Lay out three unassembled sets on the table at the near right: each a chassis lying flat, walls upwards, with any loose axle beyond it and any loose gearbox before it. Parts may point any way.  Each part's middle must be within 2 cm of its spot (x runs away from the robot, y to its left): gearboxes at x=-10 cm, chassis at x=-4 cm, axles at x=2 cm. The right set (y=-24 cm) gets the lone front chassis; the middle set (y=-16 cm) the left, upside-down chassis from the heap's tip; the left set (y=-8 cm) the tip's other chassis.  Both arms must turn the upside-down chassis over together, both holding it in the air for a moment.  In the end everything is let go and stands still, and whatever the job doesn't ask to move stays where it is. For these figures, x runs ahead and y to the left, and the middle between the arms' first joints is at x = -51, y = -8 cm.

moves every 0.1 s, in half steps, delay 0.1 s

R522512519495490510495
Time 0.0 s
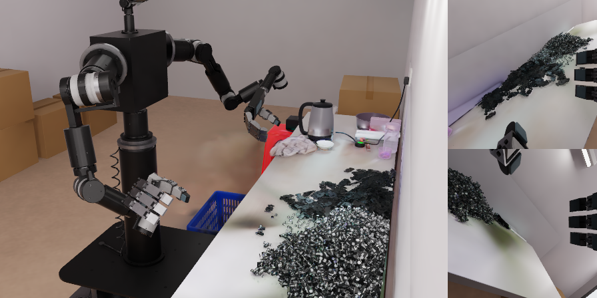C520 R463664584588533466536502593114e384665618 L560665791588536468466498406114e510650845

R543526541489478523495 L495504498
R566538563483466534491 L495504498
R580546577479460542490 L497502499
R586548583477458547493
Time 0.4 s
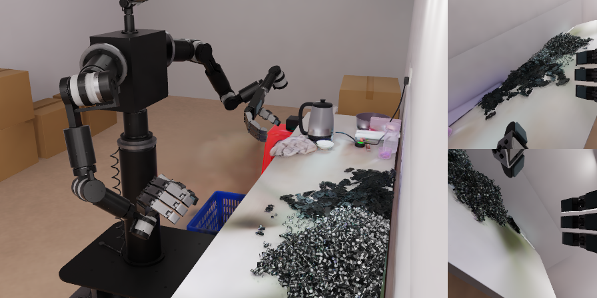C520 R474670593585547477518515597099e384665615 L560665791588536468466498406114e510650845

R586548583477456547490
R586550583478456544493
R586552583478456544490
R586550583478456544493
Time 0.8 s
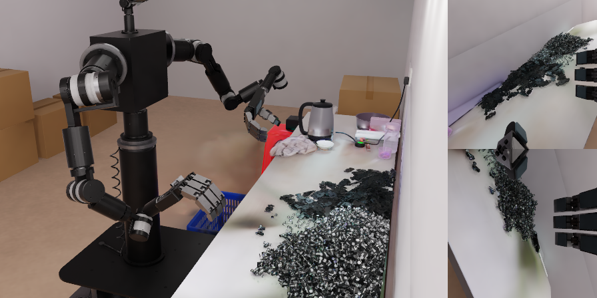C520 R493680610569572493479529593080e383663606 L560665791588536468466498406114e510650845

R586550581476456545489
R586550581476456545492
R586552581479458546490
R585552579479458546492
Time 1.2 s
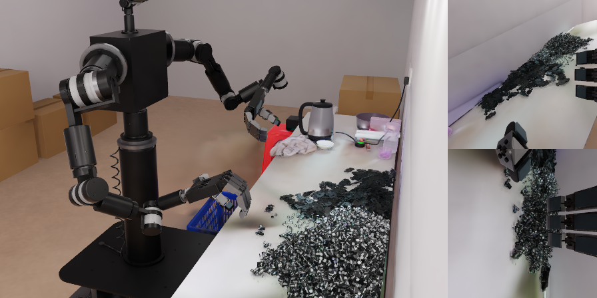C520 R512690628543590498441530575062e390661596 L560665791588536468466498406114e510650845

R587550579478456544490
R584552575478458544494
R583552574477460543490
R556552554485472529500
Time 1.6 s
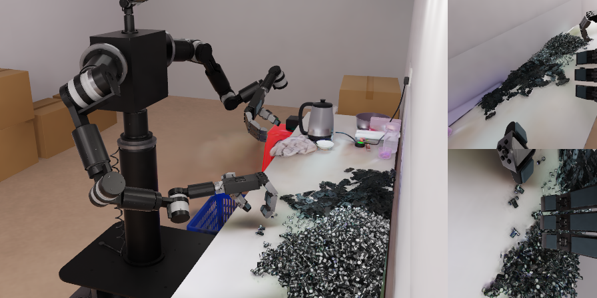C520 R531701644512599492414515549044e406659593 L560665791588536468466498406114e510650845

R532548529491486516500
R512532508494494507500
R503510503
R499504498
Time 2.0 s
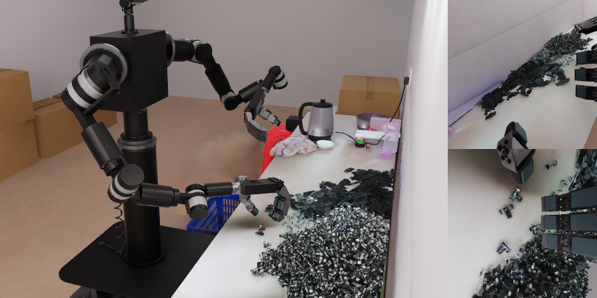C520 R537708651503599488408507539044e419656594 L560665791588536468466498406114e510650845

R497504499
R497506499
R497506499
R497504499
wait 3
R500502500
R500504500
R500506500
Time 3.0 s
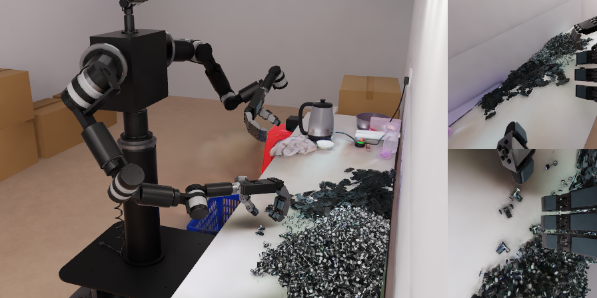C520 R537709650503599487408507539044e419656594 L560665791588536468466498406114e510650845

R499506498
R499504498
R499504498
R500504500e493506509
